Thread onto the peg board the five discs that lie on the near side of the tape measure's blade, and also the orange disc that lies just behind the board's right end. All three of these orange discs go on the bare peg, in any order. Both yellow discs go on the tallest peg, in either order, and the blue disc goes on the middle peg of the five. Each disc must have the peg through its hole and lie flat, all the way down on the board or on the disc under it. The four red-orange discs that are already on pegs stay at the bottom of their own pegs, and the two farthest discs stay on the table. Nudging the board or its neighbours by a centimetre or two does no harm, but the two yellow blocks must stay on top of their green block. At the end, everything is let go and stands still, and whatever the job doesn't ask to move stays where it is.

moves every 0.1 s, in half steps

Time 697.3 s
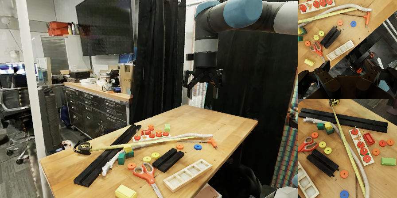C515 R548538383501600498600500506085

R487508505502490500460
R473514510506478501460
R443534524512454503460
R416552534516432504490
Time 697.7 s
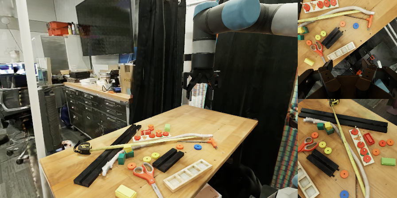C515 R545539384500600500599500514065

R389572547521410507470
R367588554524394510484
R353604559526384514500
R347612560525378518500
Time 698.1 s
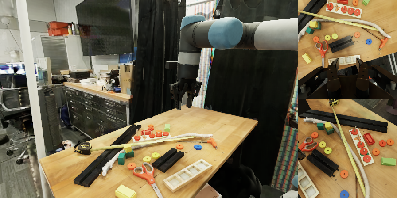C515 R530548391494599509585500553042

R352620557522382519500
R359622552520386521500
R377622544516400520500
R393620537512414519500
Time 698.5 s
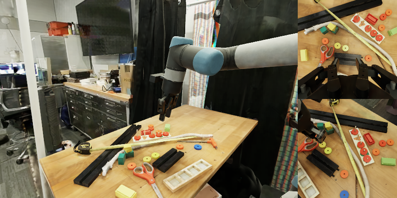C515 R513562398480597512552500586042

R418612529507434514500
R436606520504450511500
R459596511503466507500
R476586505501480504500
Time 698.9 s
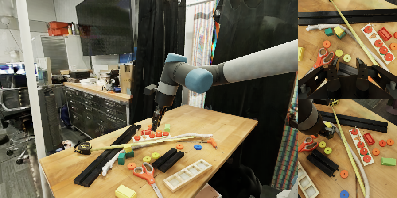C515 R505574401473596509531500595042

R488574499500488502500
R495562497
R499548496
R501536496
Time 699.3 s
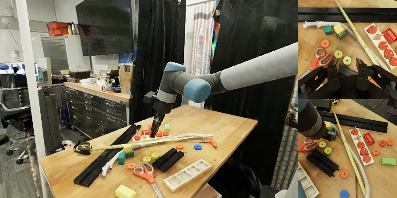C515 R504581402472596508527500596042

R501526496
R501518496
R501512496
R501510496
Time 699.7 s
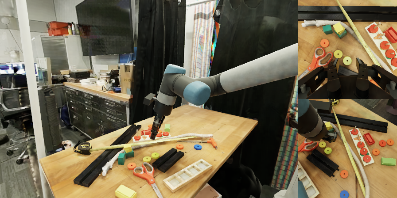C515 R503583402472596508527500596042

R501508496
R500506498
R500504498
hold
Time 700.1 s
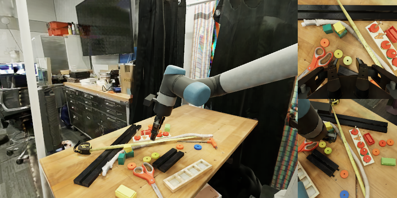C515 R504584401472596508527500596042

hold
hold
hold
R502508500500500498468
R502516500500500498468
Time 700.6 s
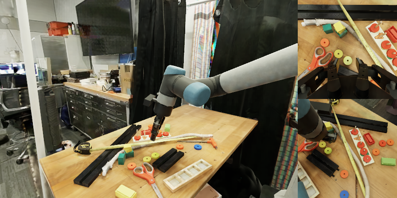C515 R504584401472596507527500596042

R504534501500500498468
R504548501498500498490
R504564501500500498480
R504572501500502498494
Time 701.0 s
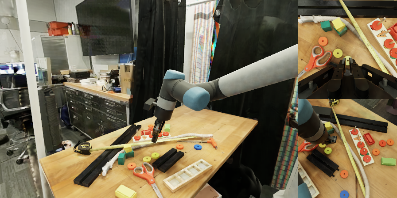C515 R504590401473596507527500596010

R502576500
R502576500
R502568502
R500560502
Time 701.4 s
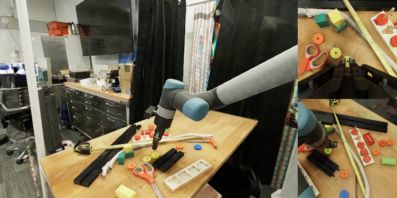C515 R504599401473596507527500596010

R500546502
R500536500
R500524500
R502516500
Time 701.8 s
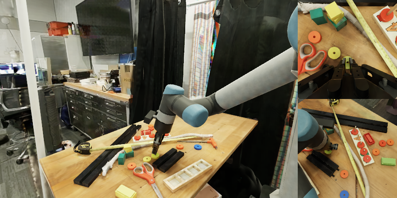C515 R504603401473596508527500596010

R502512500
R502508502
R500506502
R500506502
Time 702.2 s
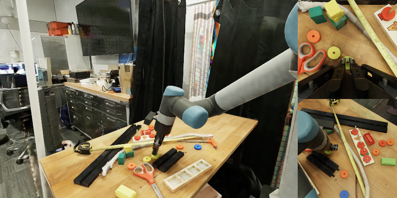C515 R504604401473596507527500596010

R501504506
R502502509
R504502517
R507500524
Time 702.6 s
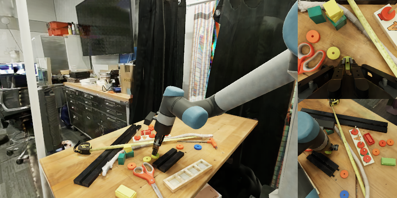C515 R504605402473596508527500596010

R509500531
R511500535
R511500535
R511500533
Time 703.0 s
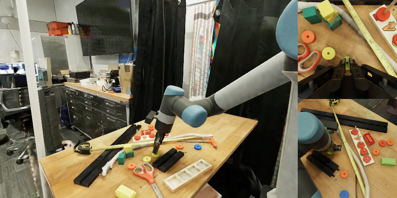C515 R505605405473596508527500596010

R508500526
R507500522
R505502515
R504500511
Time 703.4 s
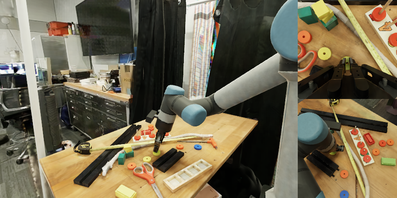C515 R506605407473596508527500596010

R503500507
R503500505
R503500505
R503500505
R503500505
hold
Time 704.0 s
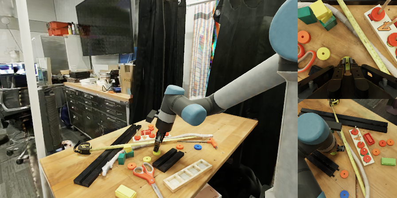C515 R506605408473596508527500596010

hold
hold
hold
hold
R498496498500498500536
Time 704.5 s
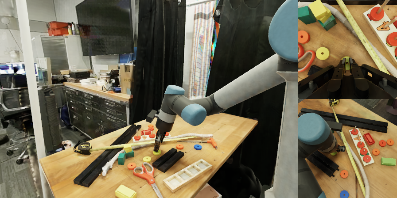C515 R506605408473596508528500596010

R498492498500498500536
R498486498500498500536
R498482498500500500536
R498480500500500500524
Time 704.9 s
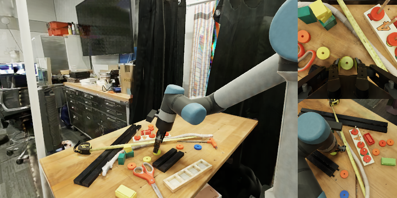C515 R506604408474596507527500596041

R498480500500500500510
R498482500
R498486500
R498488500
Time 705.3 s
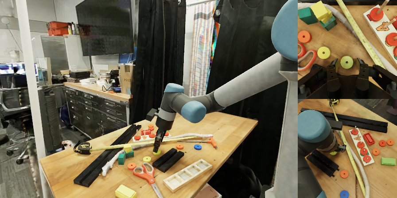C515 R507603408474596507527501596046

R496490499
R496490499
R496492499
R498494500
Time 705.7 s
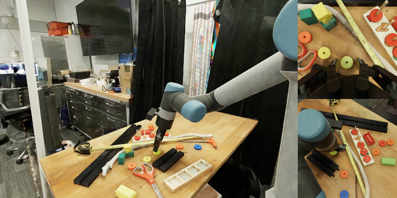C515 R506602408474596507527500596046

R498496500
hold
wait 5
R500502500502500502500
R498502498
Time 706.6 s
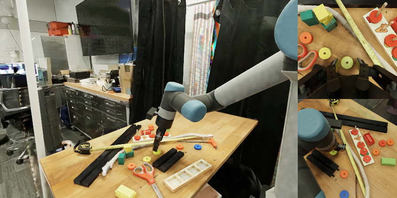C515 R506602408474596507527500596046

R498510498
R500518498
R500524498
R502530498
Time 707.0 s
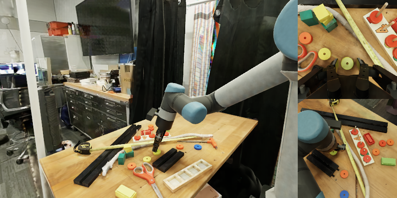C515 R506602408473596508527499596046

R502530498
R502528498
R502524498
R502518498
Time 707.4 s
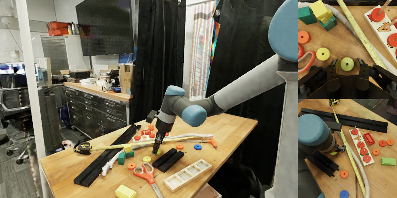C515 R506605408472596508527499596046

R502514498
R502510498
R502508498
R502506498
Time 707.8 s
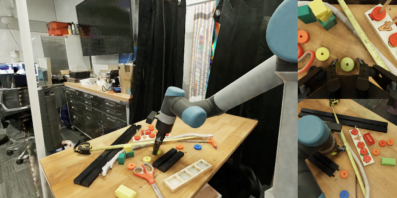C515 R506606408472596508527500596046

R502504498
hold
hold
hold
hold
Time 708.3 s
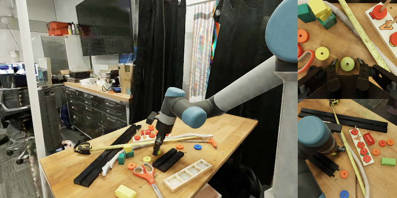C515 R506607408473596508527500596046

R500500500500500502460
R500500500500500502460
R500500500500500502460
hold
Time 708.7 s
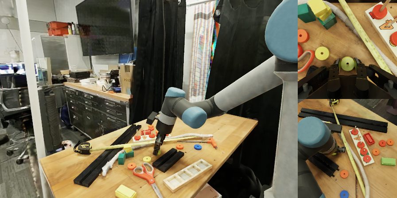C515 R506607408472596508527500596033

R500498500500500500466
R500498500500500500467
R500484500500500500467
R500470500
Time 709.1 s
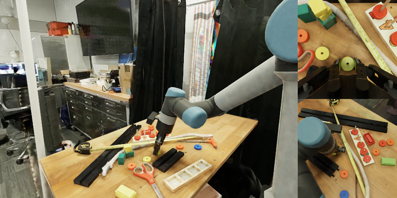C515 R506607408472596507527501596033

R495444505
R492422510
R464410543502496500490
R436406574
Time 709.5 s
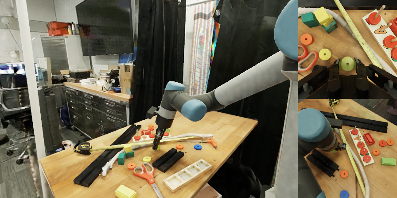C515 R506601409472596507527501596033

R404420610502492500490
R381436637500490500490
R376458642500488500490
R376476640500488500490
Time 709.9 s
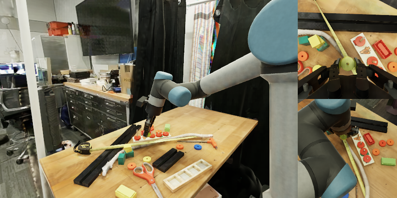C515 R493591424472596507523500597033

R398488614500490500490
R418496590500492500490
R446500558
R466502533
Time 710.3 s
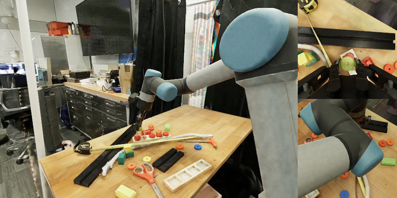C515 R483590436471596506520500598033

R480502516
R488502508
R493502503
R496500501
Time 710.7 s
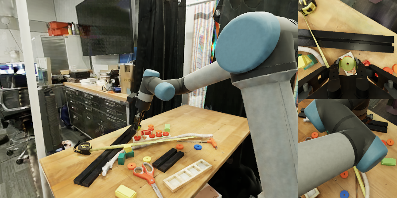C515 R481590438471596506520500598033

hold
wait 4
R502502498
hold
R502504498
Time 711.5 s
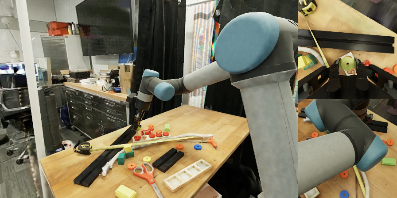C515 R480590438471596505519500598033

R502504500
R502504500
hold
R502504500
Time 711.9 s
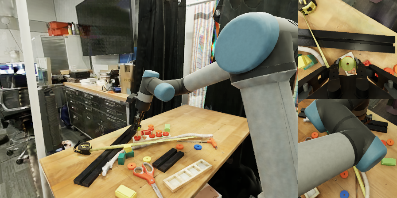C515 R481591438471596505519500598033

R502504502
R502504502
R500504502
R500506502
R502506502
R502508502
R502508502
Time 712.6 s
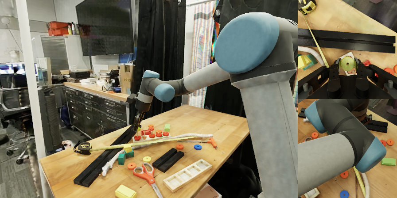C515 R481591438471596506519500598033

R502510502
R502510502
R502508502
R502510500
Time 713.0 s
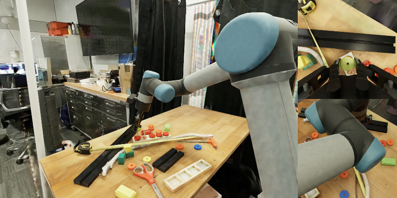C515 R480591438471596506519500598033

R502510500
R502510500
R502510500
R502510500
R502510500
R502510500
R502510500
R502510500
R502510500
R502510500
R502510500
R502510500
R502510500
R502506500
R502504500
R502498500
R502494500
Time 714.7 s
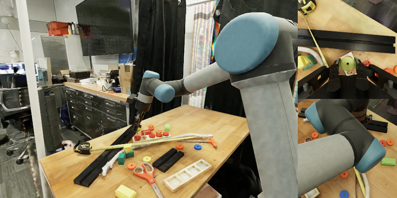C515 R480592438471596506519500598033

R502494500
R502492500
R502492502
R502492502
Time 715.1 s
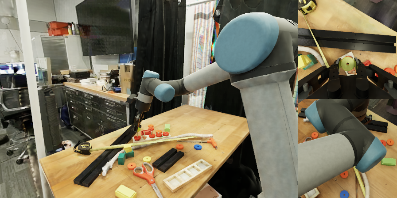C515 R481591437471596505519501598033

R502492502
R500492502
R500494502
R500494502
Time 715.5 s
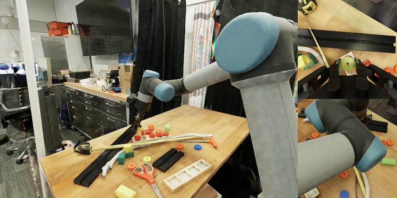C515 R481591437471596505519500598033

R500496502
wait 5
R502502500
R502504500
R502506500
R500506500
R500508500
R500508500
R500510500
R500510498
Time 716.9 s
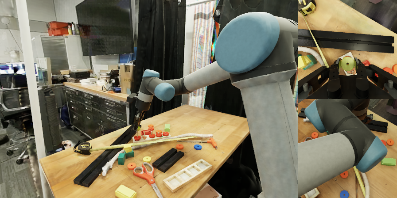C515 R481590438471596506520500598033

R500512498
R500512498
R500514498
R500514498
R500514498
R500514498
R500516498
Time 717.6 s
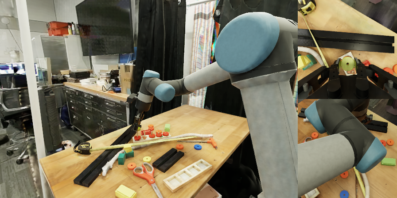C515 R481591438471596506520500598033

R500514500
R500512500
R500508500
R500508498
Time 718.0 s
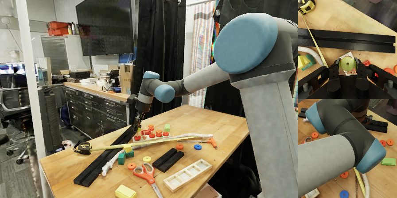C515 R481592438471596506520500598033

R500506498
R500504498
hold
hold
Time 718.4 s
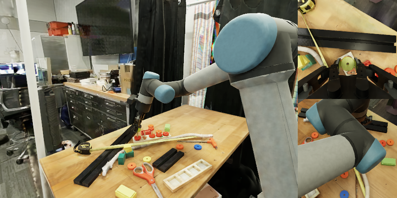C515 R481593438471596506520500598033

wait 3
R500506500
R500514500
R498526502
R498536502
R498542502
